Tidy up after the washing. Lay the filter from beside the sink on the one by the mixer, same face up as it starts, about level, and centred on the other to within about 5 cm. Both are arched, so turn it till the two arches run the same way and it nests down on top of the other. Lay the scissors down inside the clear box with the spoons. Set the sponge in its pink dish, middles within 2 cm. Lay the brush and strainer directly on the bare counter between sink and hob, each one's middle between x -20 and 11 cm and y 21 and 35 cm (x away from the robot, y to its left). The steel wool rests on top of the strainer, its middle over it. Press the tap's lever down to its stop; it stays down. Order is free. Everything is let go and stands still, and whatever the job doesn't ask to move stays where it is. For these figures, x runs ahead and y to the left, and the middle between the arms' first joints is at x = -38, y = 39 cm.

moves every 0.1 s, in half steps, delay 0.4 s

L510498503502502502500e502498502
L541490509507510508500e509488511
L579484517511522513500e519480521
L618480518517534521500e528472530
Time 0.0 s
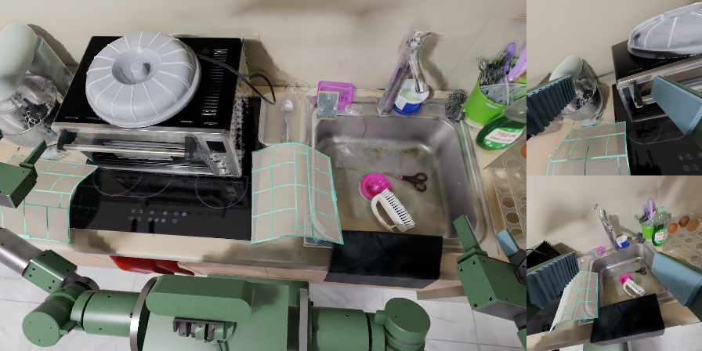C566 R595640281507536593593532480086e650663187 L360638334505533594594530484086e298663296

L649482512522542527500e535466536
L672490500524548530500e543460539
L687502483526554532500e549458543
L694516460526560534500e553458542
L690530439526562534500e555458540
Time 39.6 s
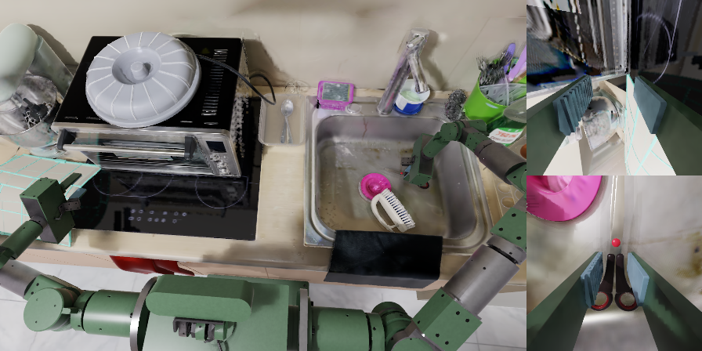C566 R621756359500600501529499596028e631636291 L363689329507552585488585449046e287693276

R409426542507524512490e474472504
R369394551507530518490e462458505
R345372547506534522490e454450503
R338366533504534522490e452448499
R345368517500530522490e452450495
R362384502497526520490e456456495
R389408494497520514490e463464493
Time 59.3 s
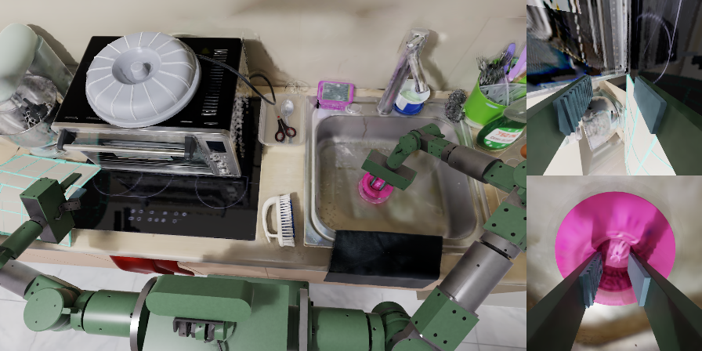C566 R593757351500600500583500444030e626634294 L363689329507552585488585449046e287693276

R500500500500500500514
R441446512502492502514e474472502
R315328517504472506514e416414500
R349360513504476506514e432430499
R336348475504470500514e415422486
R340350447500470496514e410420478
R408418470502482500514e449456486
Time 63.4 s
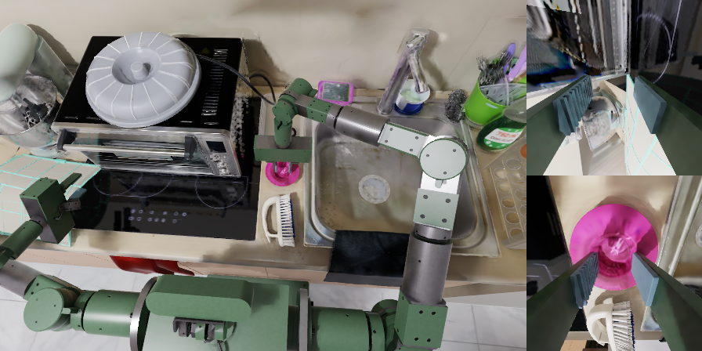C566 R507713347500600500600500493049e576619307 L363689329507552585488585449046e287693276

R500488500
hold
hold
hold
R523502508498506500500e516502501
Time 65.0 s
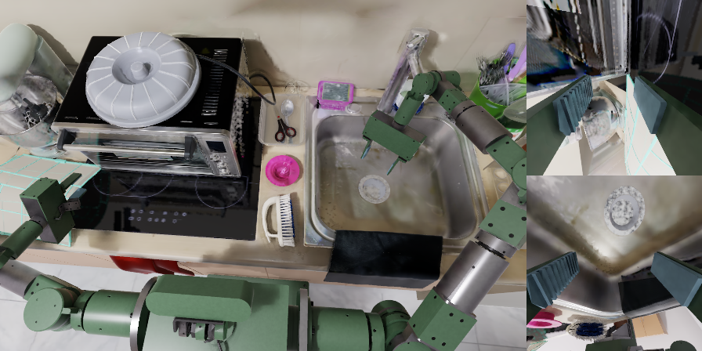C566 R585719350484595472572492431085e620629295 L363689329507552585488585449046e287693276

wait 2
R513504513504500496500e498498500
R548510549519502483500e494490498
R593510592536504465500e490482495
R631494625549504454500e485476493
R650466640555502450500e483472491
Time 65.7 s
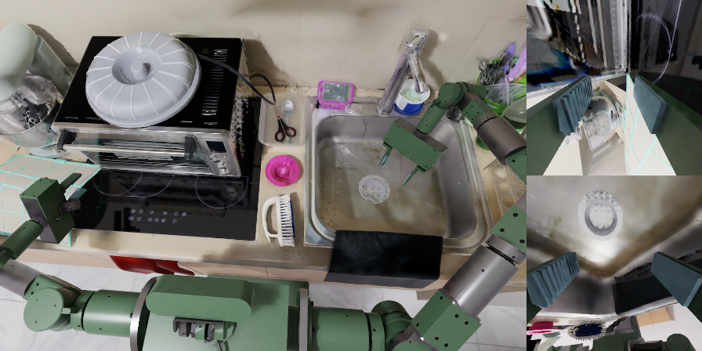C566 R595722347480593469566489426085e627632291 L363689329507552585488585449046e287693276

R652436638555498448500e483472491
R637418623549494450500e483474491
R605420593537492461500e485480493
R560444554522494476500e492488495
R521476521507498491500e498496498
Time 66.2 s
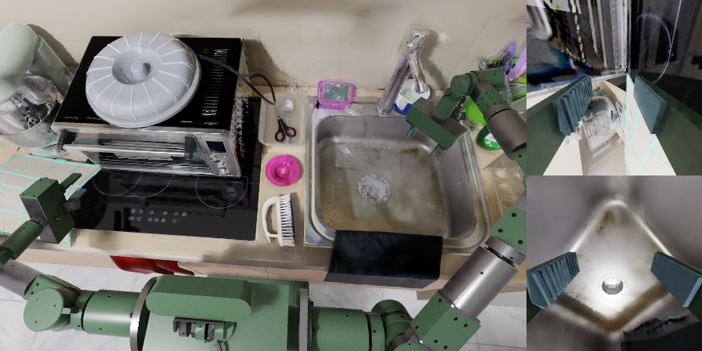C566 R625720376516598508562497421085e624627290 L363689329507552585488585449046e287693276

R504496504
hold
hold
hold
R504510504
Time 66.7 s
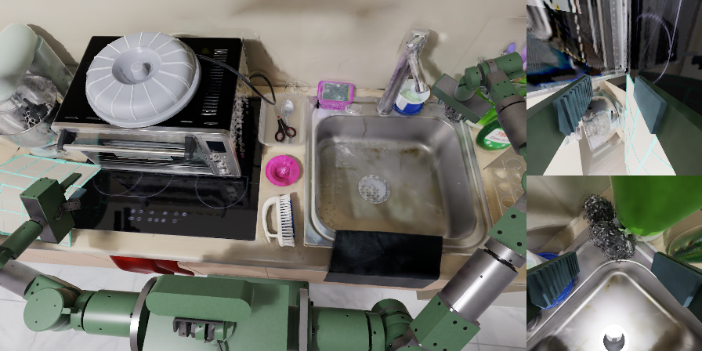C566 R645705393538587532564500423085e621623289 L363689329507552585488585449046e287693276

R509520507
R509526507
R509526507
R508520503
R508520505
R509524507
R509526507
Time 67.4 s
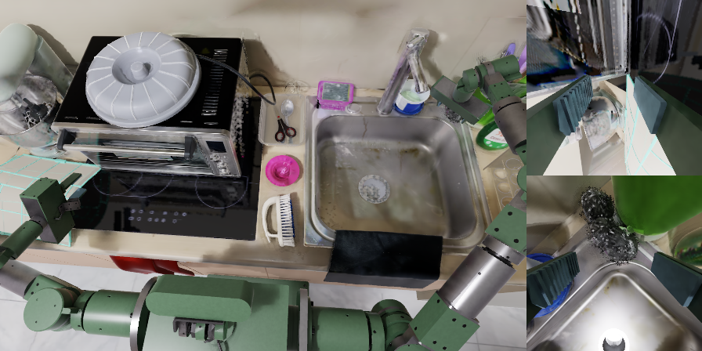C566 R646709394538587532564500423085e622625291 L363689329507552585488585449046e287693276

R509524507
R508520505
R504512502500500500460
R500504500500500500460
R500500500500500500460
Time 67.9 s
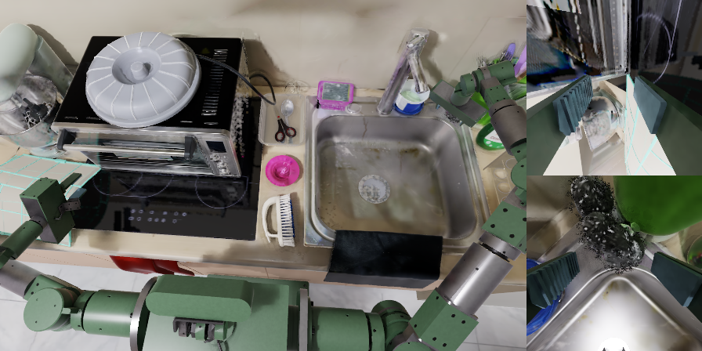C566 R648715396538587532564500423085e622629293 L363689329507552585488585449046e287693276

R500500500500500500468
R500500500500500500471
R500500500500500500471
R500500500500500500471
R496488498
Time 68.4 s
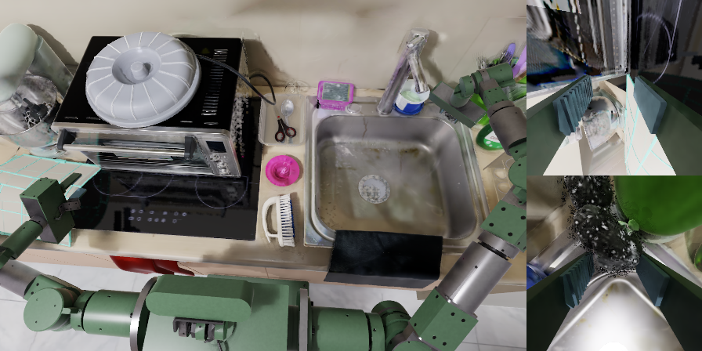C566 R649717397538587532564500423050e623630294 L363689329507552585488585449046e287693276

R492478495
R489474493
R489474493
R489472493
R488472495
R488474495
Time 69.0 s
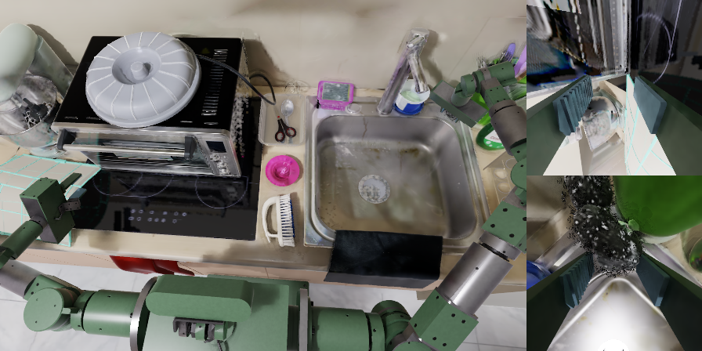C566 R648715396538587532565500424049e622629293 L363689329507552585488585449046e287693276

R494484496
R498494498
hold
hold
hold
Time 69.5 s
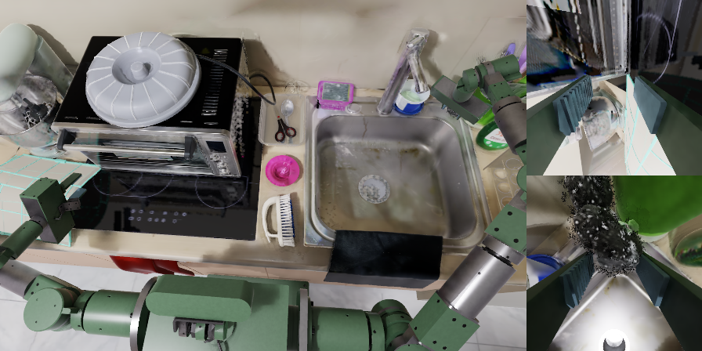C566 R646708394538587532564500423049e621625291 L363689329507552585488585449046e287693276

R496502494e498498498
R483512481498500496490e498494496
R465522462493500490490e497490492
R452526447493498486490e497486488
R446522440495496482490e497482484
R445516436499494480490e497482482
R444508438502492478490e497480480
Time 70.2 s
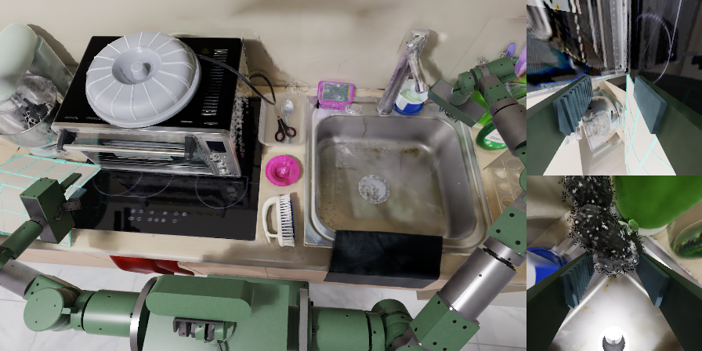C566 R644709392539587531564499423049e621624290 L363689329507552585488585449046e287693276

R448500443507490479490e497482480
R450494451511488481490e497482480
R457490461513488483490e497484482
R466488472511488487490e499488486
R481492485506492494490e499494490
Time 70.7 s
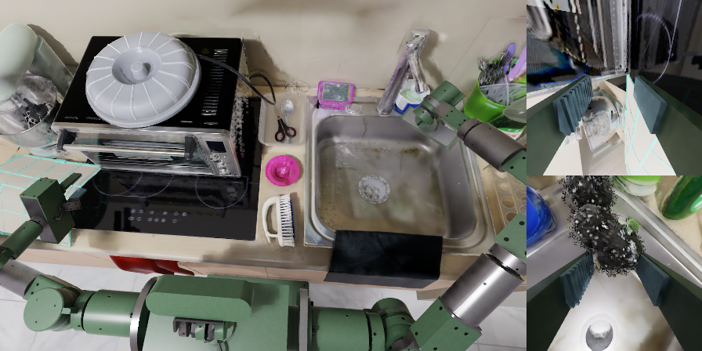C566 R628715374553579531565485426049e620619285 L363689329507552585488585449046e287693276

R494496496e500498496
hold
hold
hold
hold
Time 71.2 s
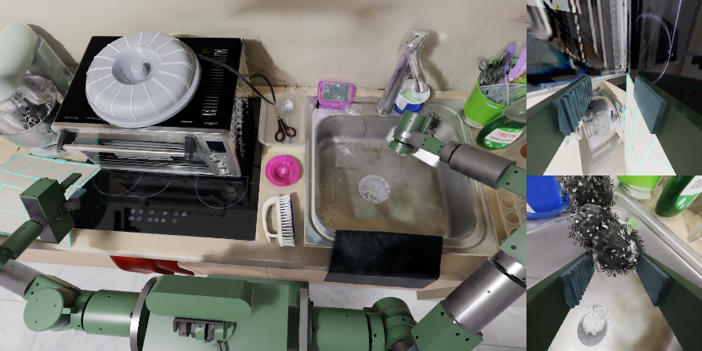C566 R619714366558570542570483430049e619616282 L363689329507552585488585449046e287693276

R474492504502498502490e490494503
R405474515503492510490e459478513
R317454519501484516490e417458522
R240444504497478520490e378446527
R199452467494474523490e353444522
R186470426487470521490e342450511
R206492388481470517490e342462501
R246508367479474512490e353472492
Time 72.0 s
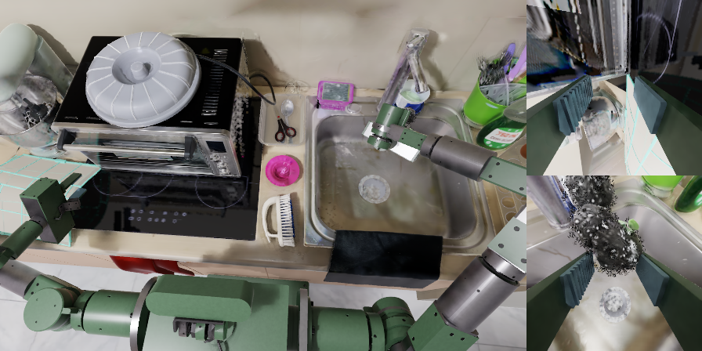C566 R592707369549574546576490436049e607611284 L363689329507552585488585449046e287693276

R313516377480480505490e381484488
R392514417488486503490e429492491
R462506469496496500490e476498496
R494500494
hold
